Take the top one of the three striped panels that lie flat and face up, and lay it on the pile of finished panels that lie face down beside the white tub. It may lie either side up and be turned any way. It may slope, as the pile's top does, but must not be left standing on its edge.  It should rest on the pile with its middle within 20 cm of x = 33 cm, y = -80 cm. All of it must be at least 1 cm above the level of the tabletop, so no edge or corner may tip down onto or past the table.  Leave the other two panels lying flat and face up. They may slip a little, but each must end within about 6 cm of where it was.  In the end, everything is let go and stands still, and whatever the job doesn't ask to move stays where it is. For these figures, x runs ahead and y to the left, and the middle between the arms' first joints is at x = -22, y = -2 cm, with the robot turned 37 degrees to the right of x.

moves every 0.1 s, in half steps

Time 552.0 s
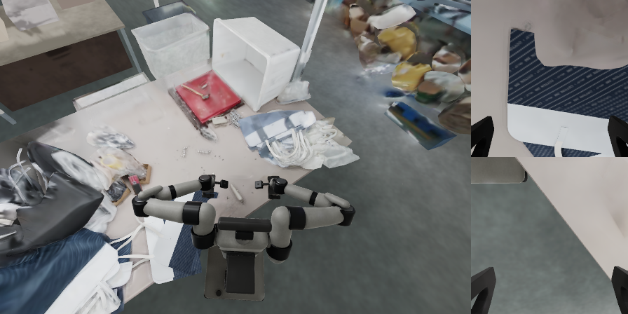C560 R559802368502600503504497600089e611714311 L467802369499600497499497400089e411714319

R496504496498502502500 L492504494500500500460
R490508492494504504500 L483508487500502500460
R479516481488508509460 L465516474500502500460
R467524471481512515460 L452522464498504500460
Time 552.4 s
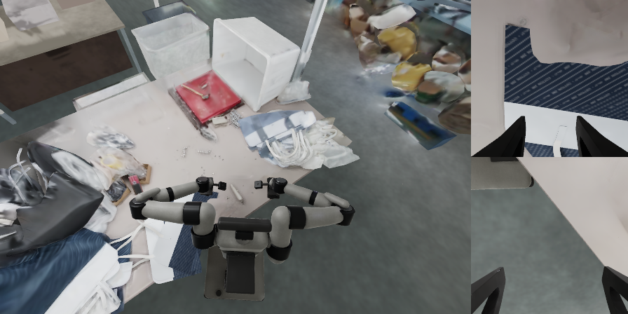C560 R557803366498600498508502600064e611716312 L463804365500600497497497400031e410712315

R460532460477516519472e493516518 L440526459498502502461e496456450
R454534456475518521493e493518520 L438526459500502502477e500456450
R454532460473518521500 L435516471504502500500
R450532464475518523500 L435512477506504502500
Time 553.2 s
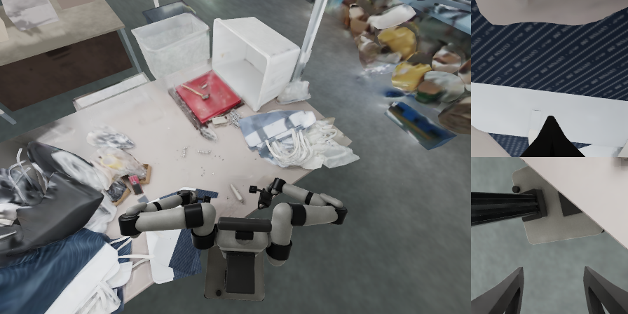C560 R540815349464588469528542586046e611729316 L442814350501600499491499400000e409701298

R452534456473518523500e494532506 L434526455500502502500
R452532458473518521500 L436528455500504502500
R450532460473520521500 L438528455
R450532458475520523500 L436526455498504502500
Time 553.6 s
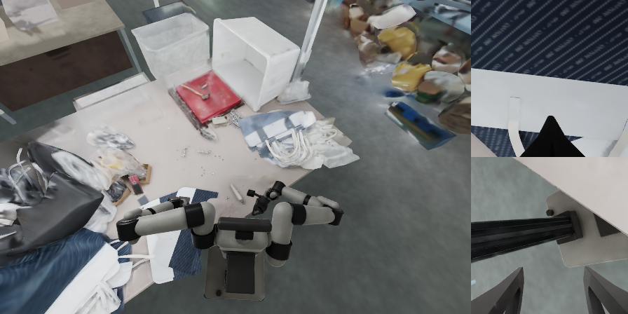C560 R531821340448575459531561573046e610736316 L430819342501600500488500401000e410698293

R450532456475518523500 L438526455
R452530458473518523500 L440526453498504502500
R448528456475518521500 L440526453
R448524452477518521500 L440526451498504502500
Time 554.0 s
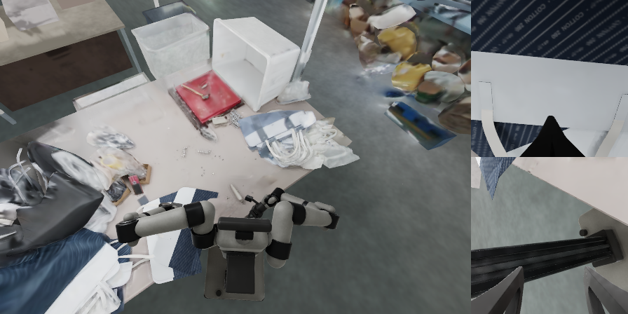C560 R522827332433559456529577557046e609745313 L419824335500600500486500401000e411697291

R448520448479516517500 L438526451498506502500
R452520448481514515500 L440526451
R450516448483512515500 L440526451498504500500
R450516444481512515500 L442526451
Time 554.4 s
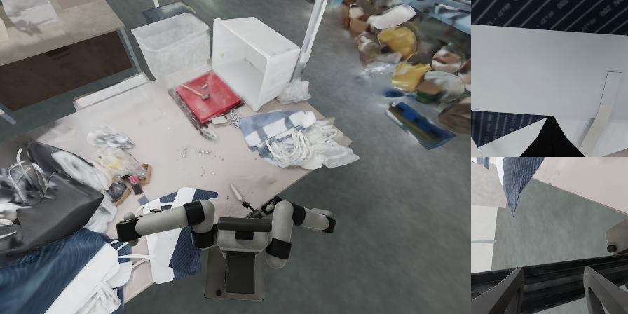C560 R515830324424548456526584547046e608752310 L409828328500600501483501401000e410698292

R450514444481512515500 L442526449498504500500
R450514448483512513500 L444526450498506500500
R450514446483512513500 L446528452498506500500
R450514446481512515500 L446528450498506500500
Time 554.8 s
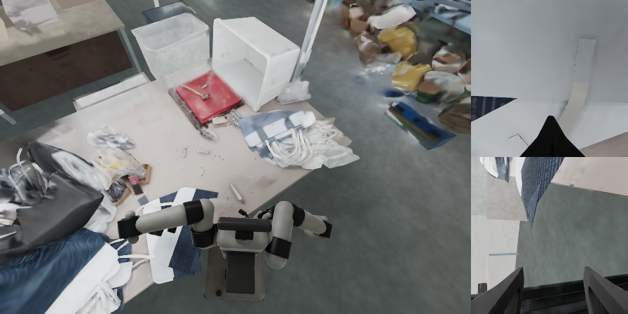C560 R506833313417536458522591536046e606759306 L397833319500600502481501402000e409701295

R450514446481512515500 L450530452496506500500
R448514446481514515500 L452534456496504500500
R446510444481514515500 L462542464
R448510442481512515500 L467550473
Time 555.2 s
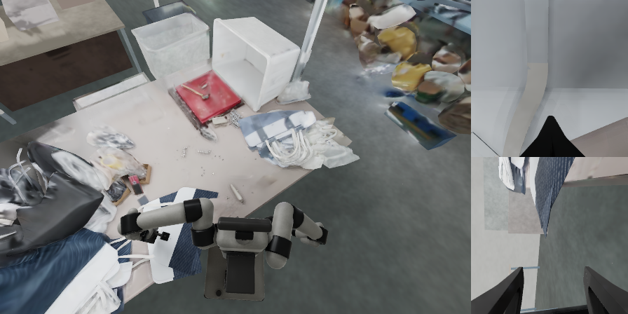C560 R496837301410523463516596522046e602767299 L386840310499600500479500402000e407709299

R448510444481512515500 L481542483
R448510446483512515500 L490530490
R466504464489508512500 L498514496
R469504469490506510500 L496504498
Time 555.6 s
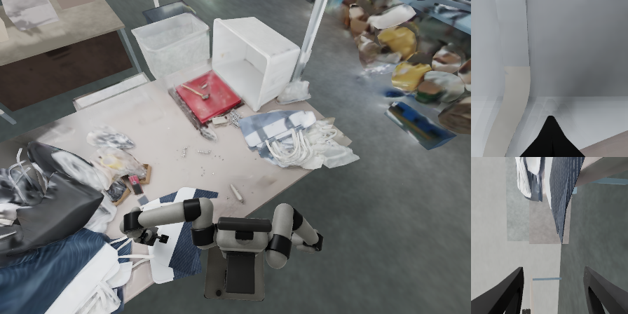C560 R489839292406512467509599511046e598774294 L384845308500600500478500403000e406715302

R469508473490508510500
R467508469490508510500
R477502479494504506500
R483502485496504506500
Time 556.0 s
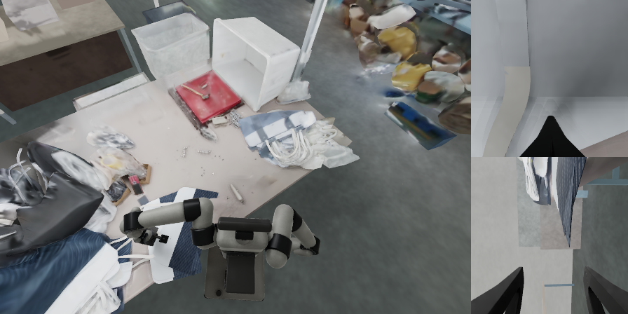C560 R485840287405506470505600505046e595777290 L384846308500600500478500403000e406715302

R483504485496504506500
R483506483496504506500
R483502485498504504500
R486502491498504504500
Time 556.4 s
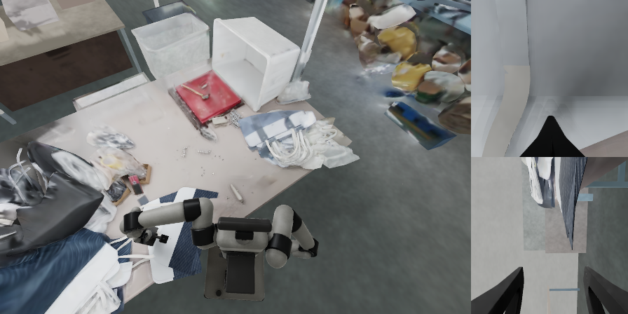C560 R482841284404503472503600502046e594779289 L384846308500600500478500403000e406715302

R488502491
R488504491
R488502493498502504500
R488504493
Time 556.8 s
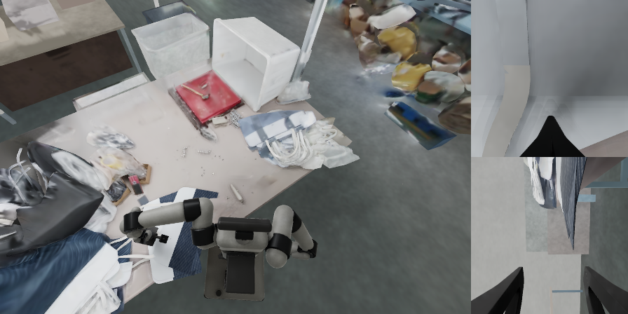C560 R481841283404502473502600501046e593780288 L384846308500600500478500403000e406715302

R490502496
R492500500
R494500502
R496500500
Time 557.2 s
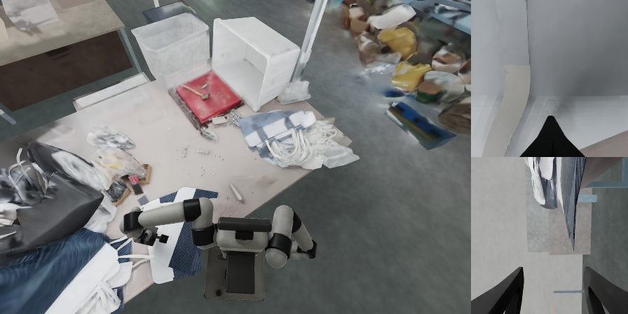C560 R480841282404501473501600500046e592780287 L384846308500600500478500403000e406715302

R496500500
hold
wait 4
L500508500
L500514500
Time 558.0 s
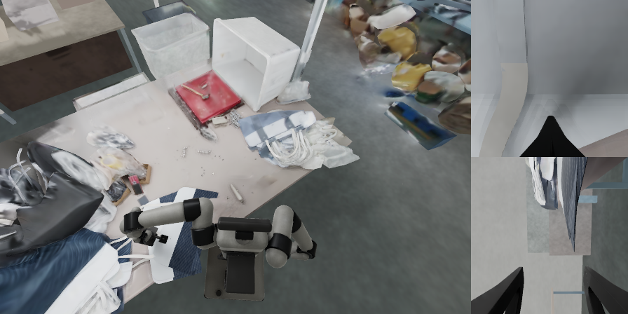C560 R480841282404501473501600500046e592780287 L383846308500600500478500402000e406715302

L502512502
L504512504
L500512504
L500512502
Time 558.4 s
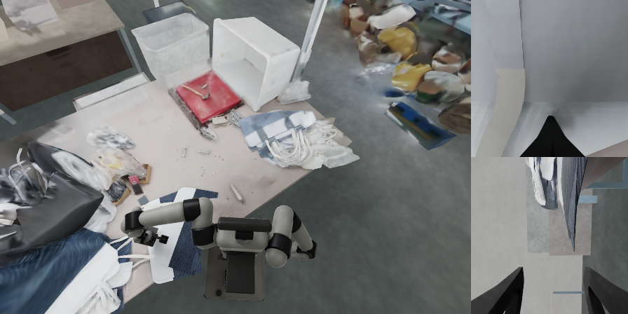C560 R480841282404501473501600500046e592780287 L383848308500600499478499402000e406717303

L502512502
L502510504
L502512502
L502514502
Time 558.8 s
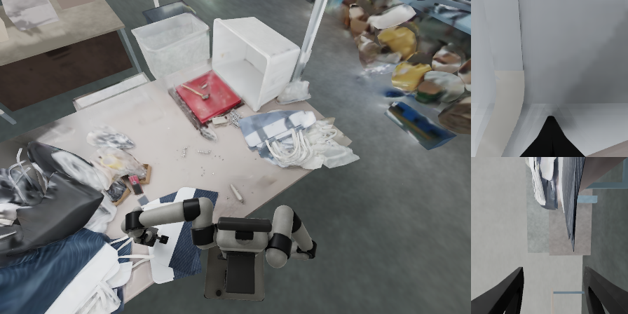C560 R480841282404501473501600500046e592780287 L383849308500600500478500402000e406718304

L502514504
L502512504
L502512504
L502510504
L502510504
L502510504
L502510504
L502510504
L502510506
L502510504
L502510504
L502510506
L502510504
L506508504
L508506504
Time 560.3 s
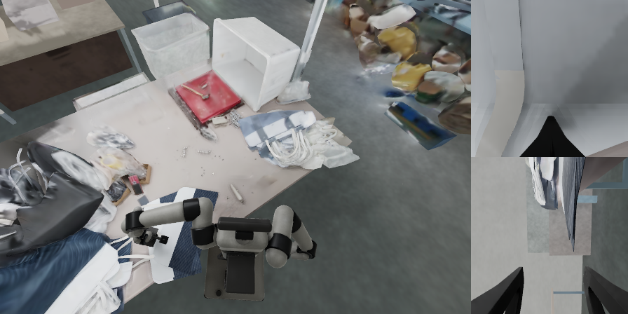C560 R480841282404501473501600500046e592780287 L383849308501600500478500402000e406719304

L518504501
L528504499
L538504498
L550506494
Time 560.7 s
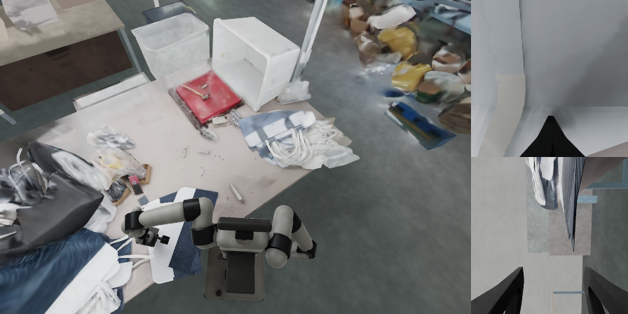C560 R480841282404501473501600500046e592780287 L384849308497600501479500402000e406717303

L554508492500504494500
L554508492498504494500
L560508491498502492500
L565508489498502492500
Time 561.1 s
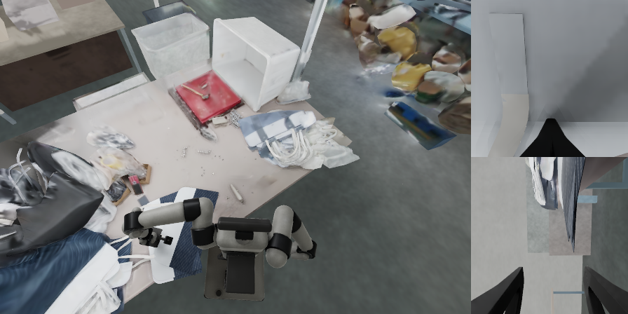C560 R480841282404501473501600500046e592780287 L389848307496600502479501402000e406716302

L561510489498504492500
L556510490496504492500
L542504494496504490500
L532496495496502490500
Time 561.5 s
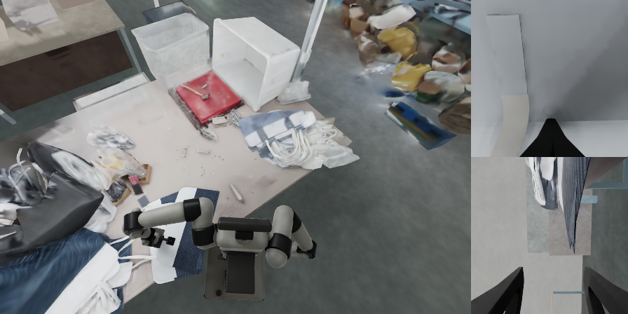C560 R480841282404501473501600500046e592780287 L392848306496600501479501402000e407715302

L518472499498502492500
L500450500
L480432505
L476428503
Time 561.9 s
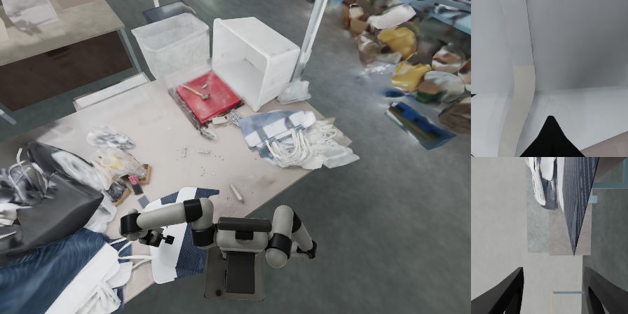C560 R480841282404501473501600500046e592780287 L393839307501600500478501402000e408706297

L486428503
L486430503
L488444503
L490458504
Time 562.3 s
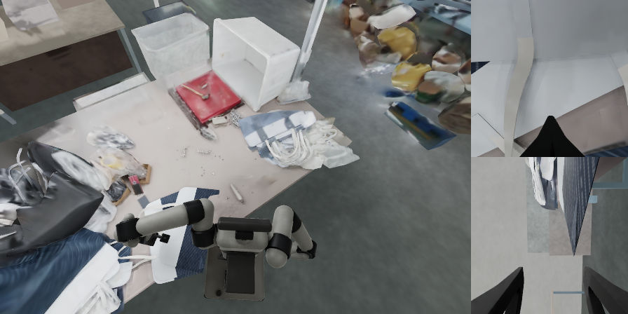C560 R480841282404501473501600500046e592780287 L390827306501600500479500402000e411697291

L496478506
L502492508
L504498504
L504498504
L504500506
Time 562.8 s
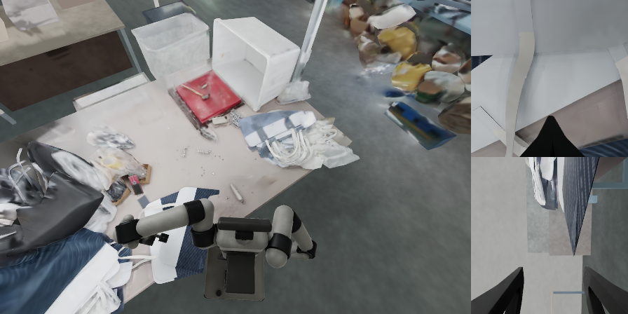C560 R480841282404501473501600500046e592780287 L390825306500600500479500402000e412695289

L506500506
L504500504
hold
hold
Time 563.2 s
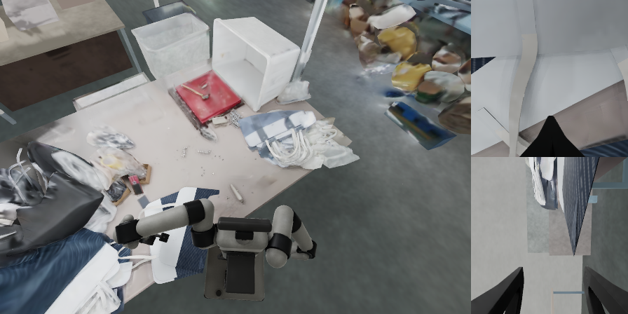C560 R480841282404501473501600500046e592780287 L390825307501600500478500402000e412695289

hold
R496502504500506500500
R492504506500510500500
R482510509498518500500
R473516513498526500500
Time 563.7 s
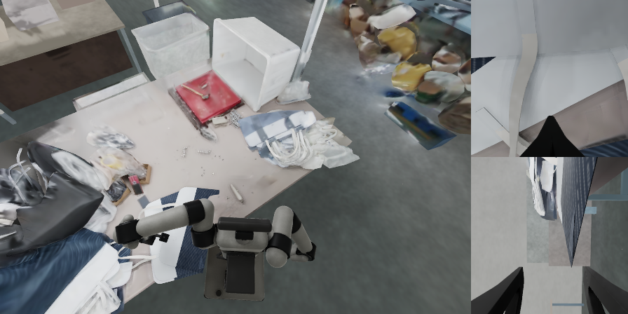C560 R478842284402500480500600501046e591781285 L390825307501600500478500402000e412695289

R465514516498532500500
R465514515496534500500
R465514516496534500500
R465516516498532500500
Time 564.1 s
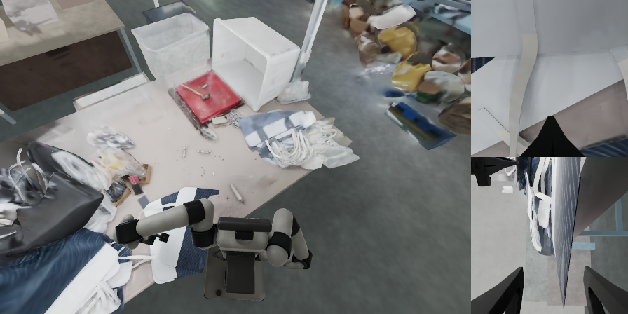C560 R471846288400500506500600502046e585785276 L390825307501600500478500402000e412695289

R459512516498526502500
R457510514496522500500
R453506514498512500500
R453504512
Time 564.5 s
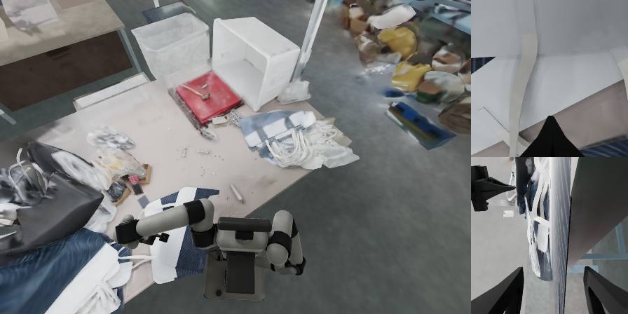C560 R462848291402500518500600500046e577788271 L390825307501600500478500402000e412695289

R468504511
R478502507
R490506498498500498460
R496504496498500498460
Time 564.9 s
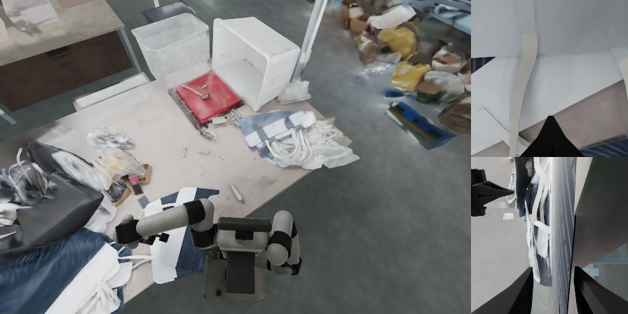C560 R458848292402499519499600501031e573790271 L390825307501600500478500402000e412695289

R502504498500500498470
R502504498500500500490
R502502498
R502504498
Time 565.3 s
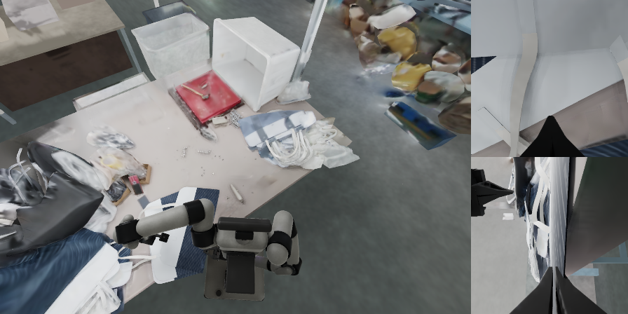C560 R458848292402499519499600500002e574790271 L390825307501600500478500402000e412695289

hold
R502494500
R502486502
R504470508
R505458516
R507452520
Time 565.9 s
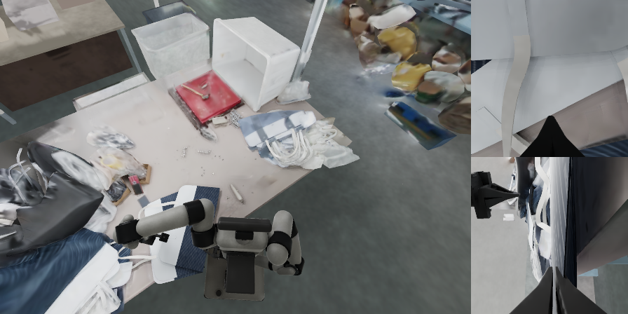C560 R459843294402500519500600501002e576789271 L390825307501600500478500402000e412695289

R513458529
R513470523
R507478514
R504488502
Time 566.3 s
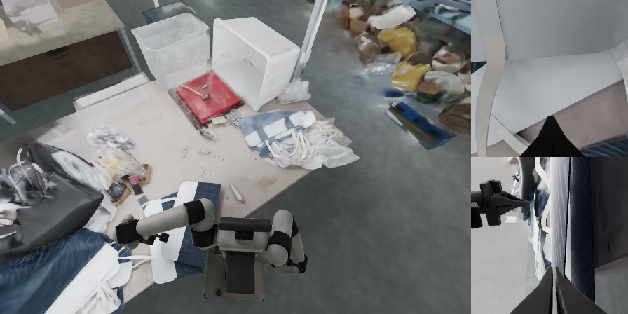C560 R461838298402501520501600501002e580787272 L390825307501600500478500402000e412695289

R500492500
R500494500
R498492500
R498492500
R498492500
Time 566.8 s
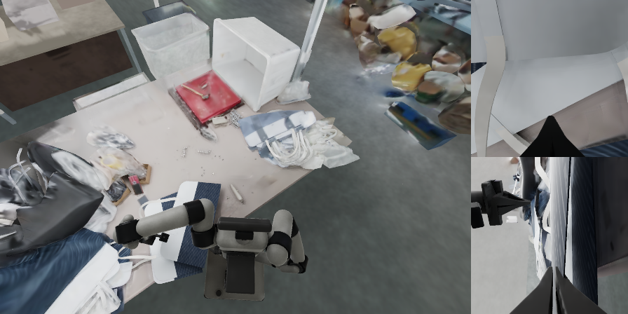C560 R461838298402500519500600501002e580787272 L390825307501600500478500402000e412695289

R500496502
hold
hold
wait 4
R506500504
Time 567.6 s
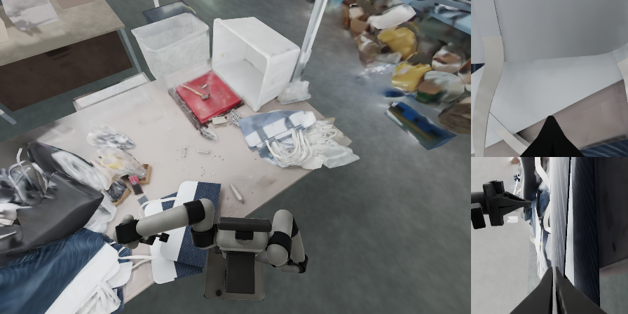C560 R461837298402500519500600500002e581787273 L390825307501600500478500402000e412695289

R512498509
R525498523
R535496534502502498499
R546496544
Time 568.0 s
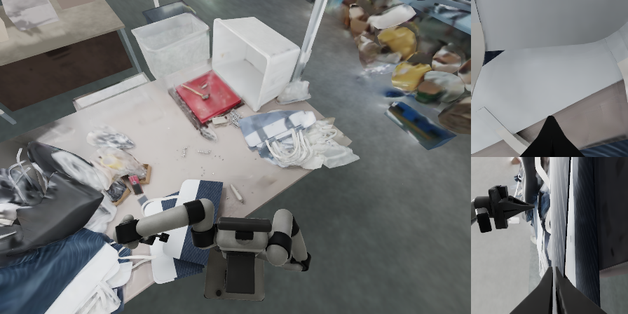C560 R466836302402500519500600500002e585785275 L390825307501600500478500402000e412695289

R552496548502504498499
R556496552
R554494548
R554494548500502500499
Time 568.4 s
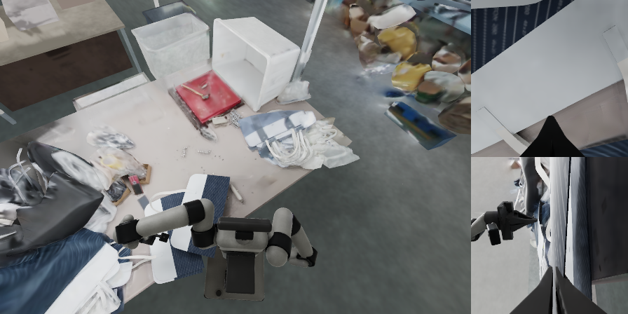C560 R476834312402501521501600500002e592781279 L390825307501600500478500402000e412695289

R556494550
R554492548502502498499
R552494550
R550492552502506498499
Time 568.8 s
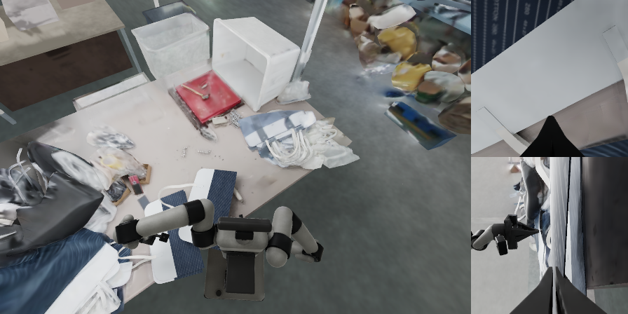C560 R487833321403502523502600500002e598776284 L390825307501600500478500402000e412695289

R550490556504508498499
R548488556504512498499
R545488562504514496499
R541488562504516494499
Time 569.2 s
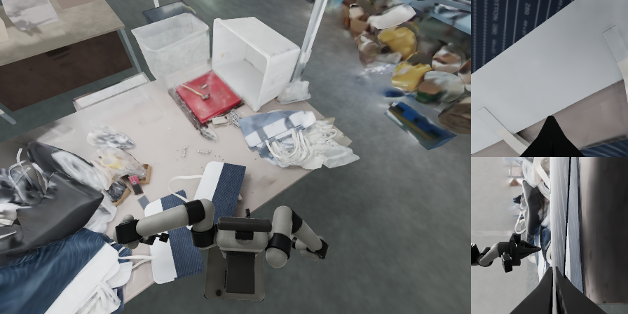C560 R495830332405503530503600501002e602771286 L390825307501600500478500402000e412695289

R539488564504516494499
R541488566504516494499
R541488566504518492499
R541488566506518492499
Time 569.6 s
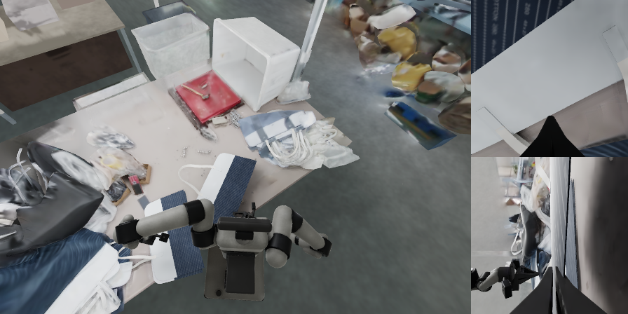C560 R502828343408505540507600502002e605768288 L390825307501600500478500402000e412695289

R539488562504516494499
R541488564504516494499
R541486566506518494499
R541486566506518494499
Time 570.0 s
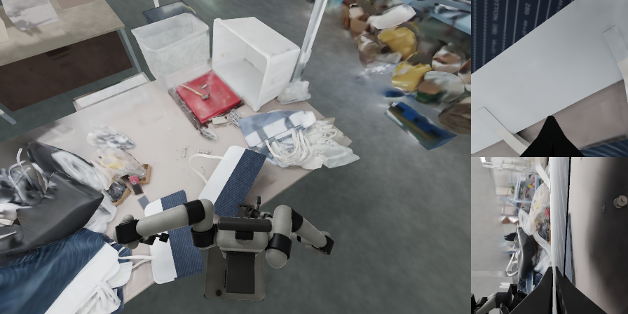C560 R510825357415507551511599503002e607765290 L390825307501600500478500402000e412695289

R539488562504516494499
R541486564504516492499
R541484568504518492499
R541484568504518494499
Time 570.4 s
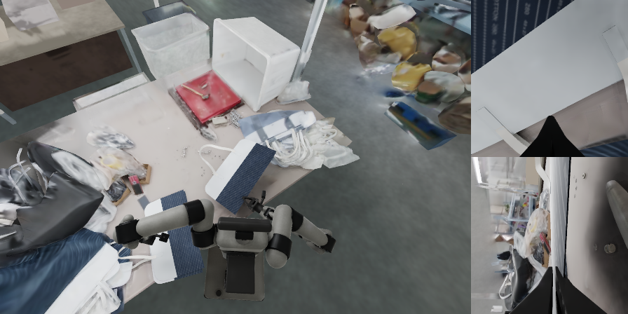C560 R518823369421510561515599503002e608763292 L390825307501600500478500402000e412695289

R541484566506518494499
R541484566506518494499
R541484564504518494499
R541486566504516494499
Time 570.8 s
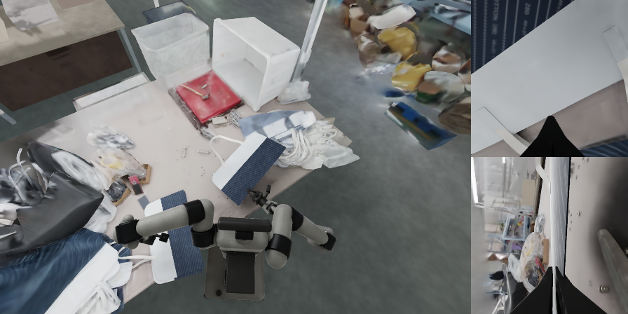C560 R525820380429512570519598503002e609763294 L390825307501600500478500402000e412695289

R541486568506516494499
R539486570506516494499
R539490568504514496499
R537490570504512496499
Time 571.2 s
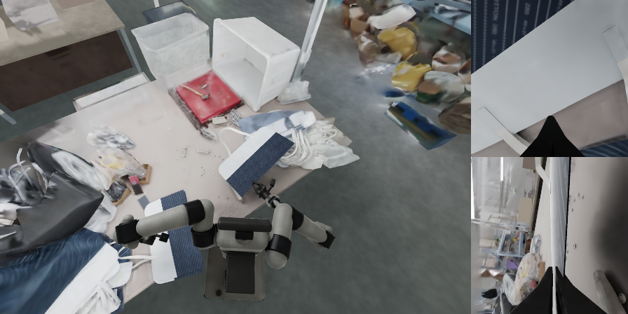C560 R532818391436512576522597504002e608763296 L390825307501600500478500402000e412695289

R539492572504510496499
R535492570504510498499
R535492568502510498499
R533492568502510498499
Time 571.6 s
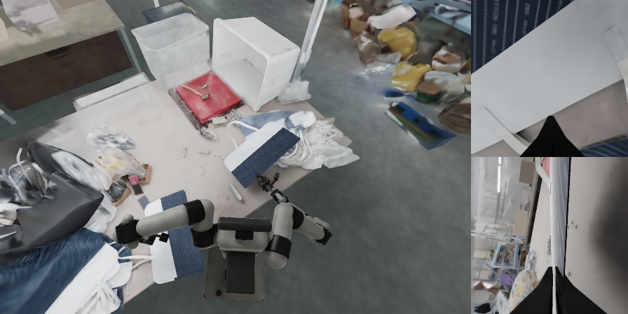C560 R540818406442513580525597503002e606765301 L390825307501600500478500402000e412695289

R535490570504510498499
R537490570504510498499
R535490568504510498499
R535488570504510496499
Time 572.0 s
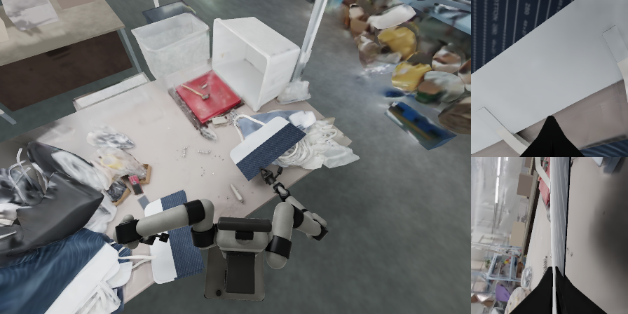C560 R548818418447513584528596502002e603767307 L390825307501600500478500402000e412695289

R535488572504510496499
R537488572504510498499
R535488570504510498499
R533488568504510498499
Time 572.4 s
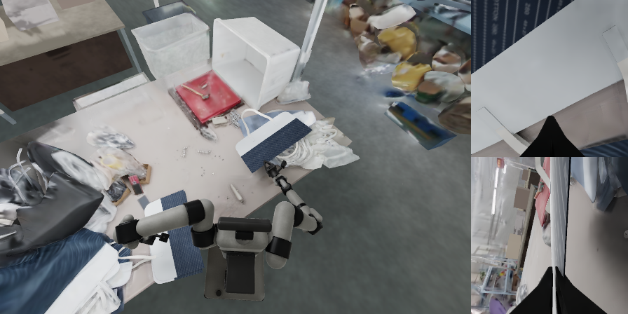C560 R555817431453513588529596501002e598769314 L390825307501600500478500402000e412695289

R531488567504508498499
R533488570504508496499
R533486570504510496499
R527486567506508498499
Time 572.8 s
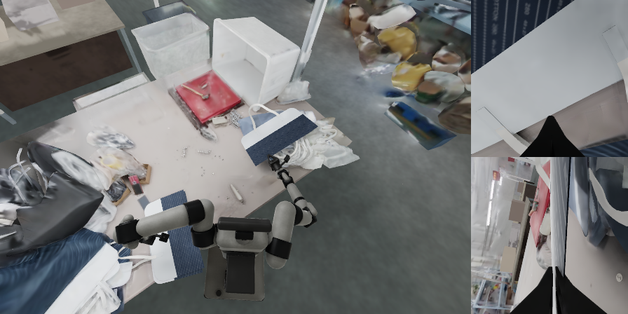C560 R563817444460514590531595499002e593768323 L390825307501600500478500402000e412695289

R521492559506506498499
R510494536
R505504528
R507514526
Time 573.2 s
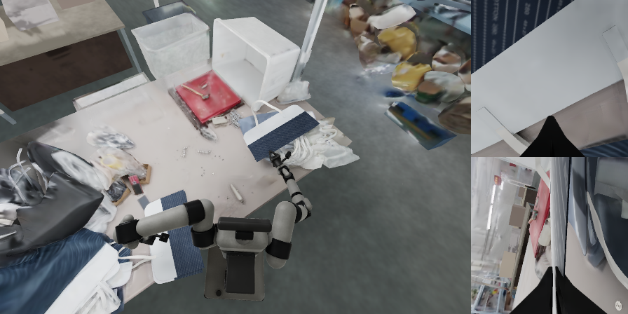C560 R566818451461513591532595500002e587767330 L390825307501600500478500402000e412695289

R509514526502502498499
R499500518
R495498516
R499504514
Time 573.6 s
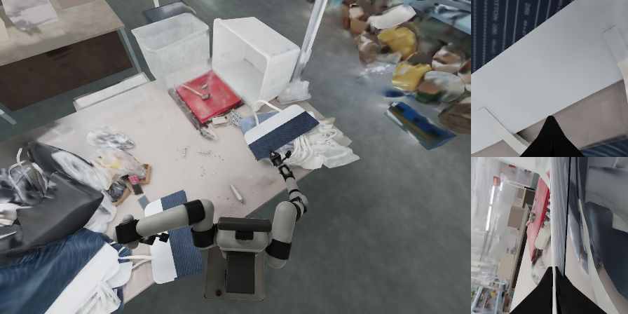C560 R567821454462513592533595500002e583766335 L390825307501600500478500402000e412695289

R503510512
R498508510
R494502510
R494498508
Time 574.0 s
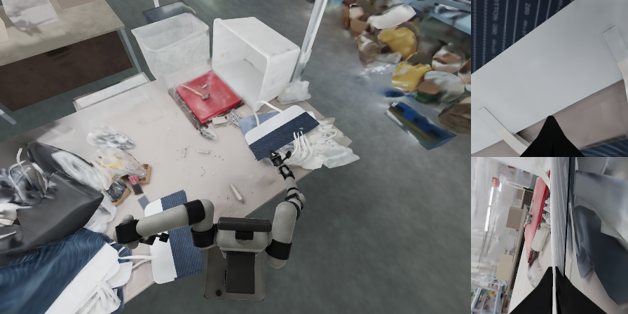C560 R568823455462513592533595500002e579764339 L390825307501600500478500402000e412695289

R496500508
R500504508
R498504508
R492496508
